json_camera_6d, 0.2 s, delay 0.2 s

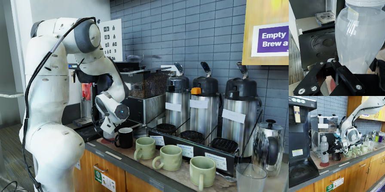R -226 161 1165, -37 27 89, 91 -10 40, 58. Camera 498, -2 -98 -19
{"arm": {"position": [-0.226, 0.161, 1.165], "rotation": [-0.197, -0.959, 0.204, 0.910, -0.101, 0.403], "gripper": 0.058}}

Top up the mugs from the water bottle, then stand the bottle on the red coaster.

{"arm": {"position": [-0.226, 0.172, 1.167], "rotation": [-0.193, -0.960, 0.203, 0.910, -0.098, 0.403], "gripper": 0.019}}
